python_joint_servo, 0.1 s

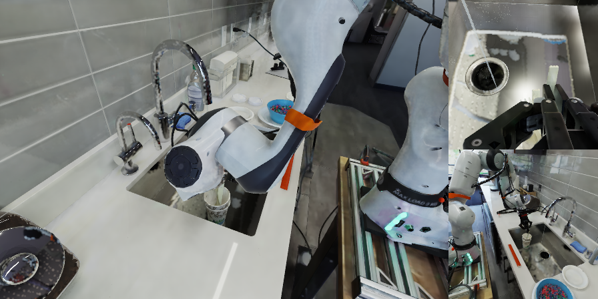R joints 28 29 -1 -123 -50 119 -29, 474 82 211, 5 -72 -69, -100 -7 0, 8. Camera 302 552 685, 28 -75 -60, -92 -39 6
arm.servo_j([0.493, 0.506, -0.012, -2.152, -0.867, 2.070, -0.506])
arm.gripper.move(0.008)

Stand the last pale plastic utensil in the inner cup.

arm.servo_j([0.513, 0.644, -0.010, -2.050, -0.875, 2.070, -0.462])
arm.gripper.move(0.000)
